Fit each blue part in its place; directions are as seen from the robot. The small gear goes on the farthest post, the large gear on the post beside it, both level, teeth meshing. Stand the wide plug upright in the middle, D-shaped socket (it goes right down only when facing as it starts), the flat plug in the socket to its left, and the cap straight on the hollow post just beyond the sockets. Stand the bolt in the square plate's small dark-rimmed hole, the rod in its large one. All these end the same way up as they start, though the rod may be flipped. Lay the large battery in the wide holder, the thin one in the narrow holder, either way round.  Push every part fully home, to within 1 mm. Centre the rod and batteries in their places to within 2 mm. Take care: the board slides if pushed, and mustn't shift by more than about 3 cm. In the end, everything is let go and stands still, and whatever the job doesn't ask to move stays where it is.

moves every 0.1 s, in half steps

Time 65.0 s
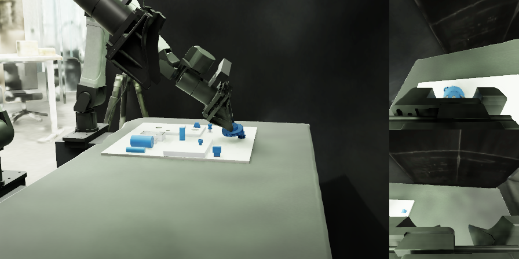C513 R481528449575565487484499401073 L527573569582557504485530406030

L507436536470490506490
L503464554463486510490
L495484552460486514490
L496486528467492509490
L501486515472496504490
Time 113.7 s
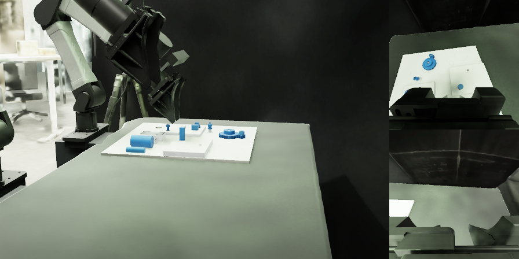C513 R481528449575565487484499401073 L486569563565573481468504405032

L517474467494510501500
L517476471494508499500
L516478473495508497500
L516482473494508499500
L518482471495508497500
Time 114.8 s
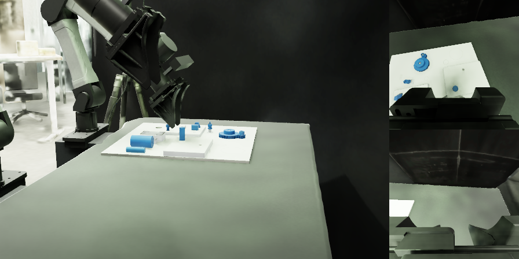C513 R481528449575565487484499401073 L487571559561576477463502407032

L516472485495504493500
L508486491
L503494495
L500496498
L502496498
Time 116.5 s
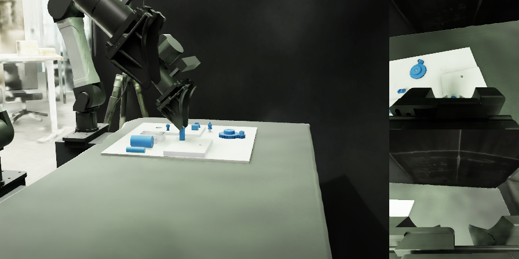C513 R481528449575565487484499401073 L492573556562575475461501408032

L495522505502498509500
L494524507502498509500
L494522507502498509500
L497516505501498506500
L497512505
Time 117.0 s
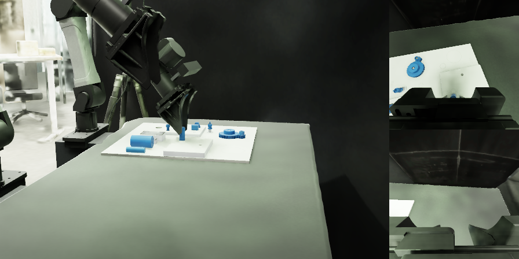C513 R481528449575565487484499401073 L491575556559577476461501408032

L499508506
L499508506
L499508506
L499508506
L499506504
L499504504
L499502504
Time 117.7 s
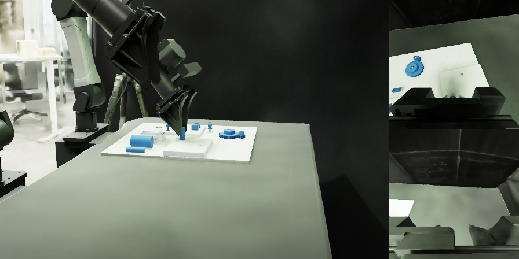C513 R481528449575565487484499401073 L491576556558578476461500408032

L499502504
L499502504
hold
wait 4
L498502502500500500468
L498502500500500500468
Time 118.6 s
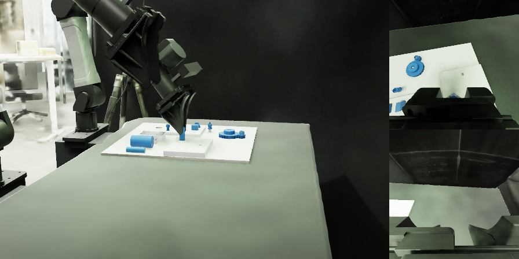C513 R481528449575565487484499401073 L491576557558578476461500408015

L498502500500500500484
L498502500500500500488
L498502500500500500488
L498502500500500500488
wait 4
L500492500498500498490
L502484498497500493490
L505472497496500489490
L505462497495500487490
L507454495493500484490
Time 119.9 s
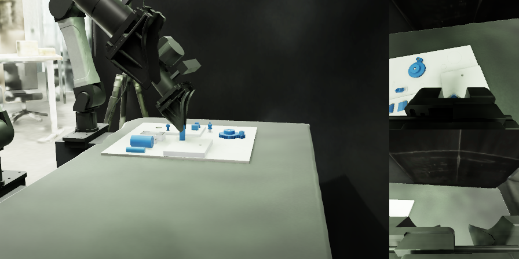C513 R481528449575565487484499401073 L491574556561575475462500408013

L509450496494500482490
L507450495494500482490
L505452497495500485490
L502456498495500487490
L502456500495500487490
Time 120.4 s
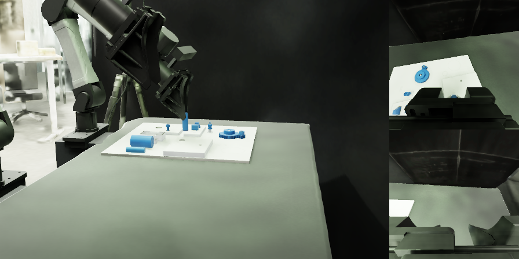C513 R481528449575565487484499401073 L493565556569567472462500408013

L495448513498494491490
L486440528498490498490
L481444551500478502490
L488440567497470497490
L491448561497470495490
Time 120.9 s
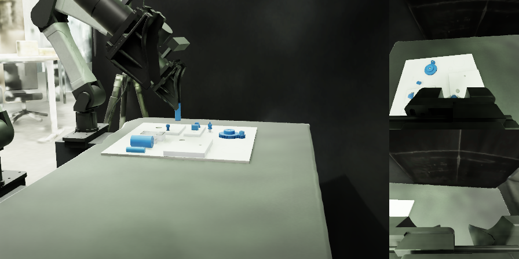C513 R481528449575565487484499401073 L487560564569569478471499404013

L485466568500468498490
L480476573500466500490
L480480571502468500490
L476488575502468502490
L469500579503468507490
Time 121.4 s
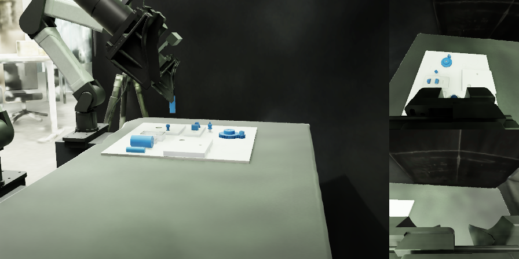C513 R481528449575565487484499401073 L483557576570571491489498401013

L470502573503470507490
L464506572502470509490
L459514575502470511490
L460514569502472509490
L460524563502476511490
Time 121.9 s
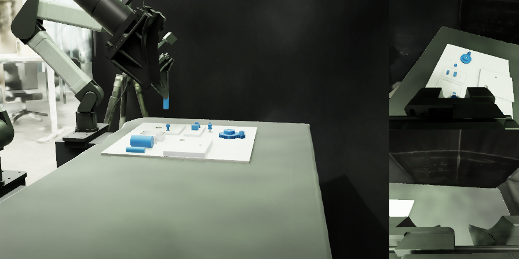C513 R481528449575565487484499401073 L477558593567574510516499401013

L461532557502480511490
L462536551501482513490
L471540529502492509490
L481540512501498506490
L487540503
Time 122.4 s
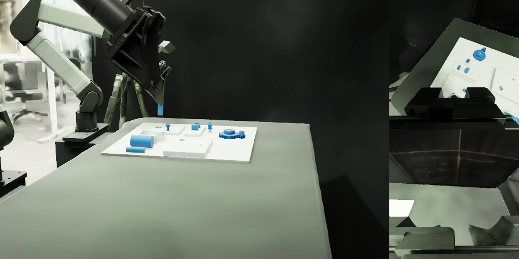C513 R481528449575565487484499401073 L473564601562576517527500404013

L491530502
L492526500
L492524500
L492526500
L492520500
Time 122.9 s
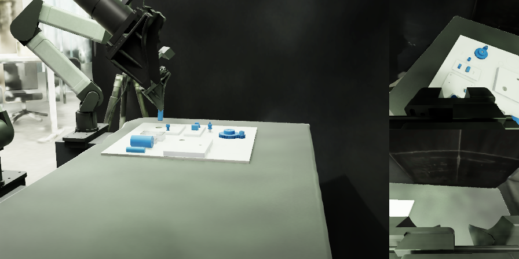C513 R481528449575565487484499401073 L473568601562576517527500404013

L492522500
L492522500
L490520500
L490516500
L492510500
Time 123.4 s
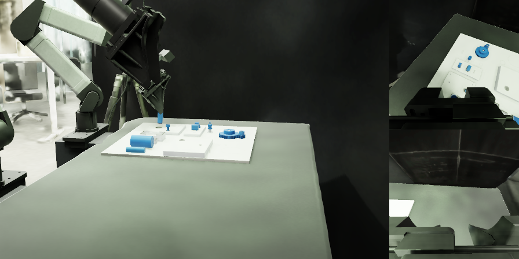C513 R481528449575565487484499401073 L473571601562576517527500404013

L494508501
L494508501
L492508500
L494508501
L496506501
L496502501
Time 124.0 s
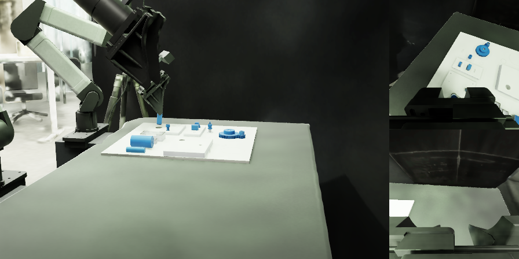C513 R481528449575565487484499401073 L472571601562577517526500403013

hold
hold
hold
L498496500501500494490
L498492500502500490490
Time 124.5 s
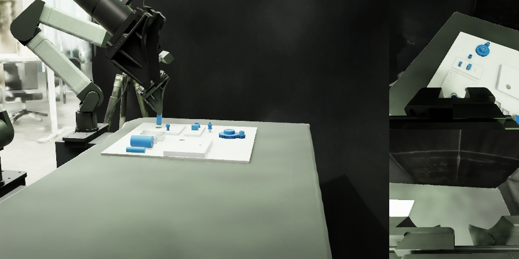C513 R481528449575565487484499401073 L472572601562577517526500403013

L500488500503500484490
L504484499504500482490
L506494499503500486490
L506502501500500492490
L504506501
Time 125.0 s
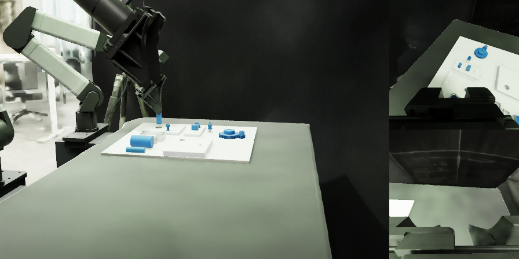C513 R481528449575565487484499401073 L471571601567572518526500403013

L504506501
L506500499
L504500499
L504498501
L504498501
L506496501
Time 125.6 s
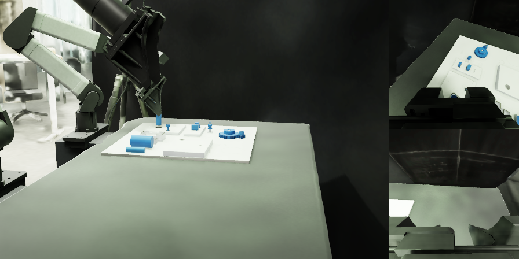C513 R481528449575565487484499401073 L471572601568572517526499403013

L506496501
L504498501
hold
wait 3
L496506499499500504490
L493512496498500508490
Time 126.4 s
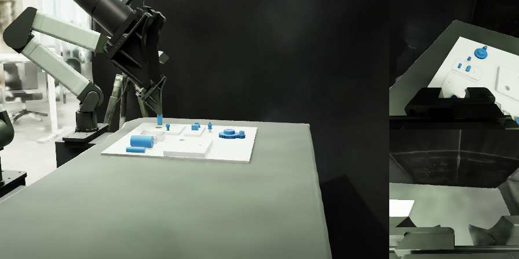C513 R481528449575565487484499401073 L472572601568571517526499403013

L493514496498500508490
L493516496498500510490
L491516496498500510490
L493516496498500510490
L493514496498500508490
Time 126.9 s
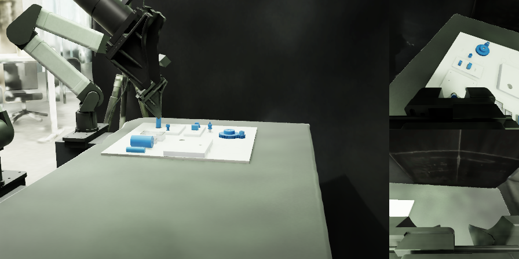C513 R481528449575565487484499401073 L471574601565574517526499403013

L491514496498500510490
L490512498498500508490
L493510496499500506490
L493506496
L493508496
L487516495498500508490
L481524494498500510490
L481524494498500508490
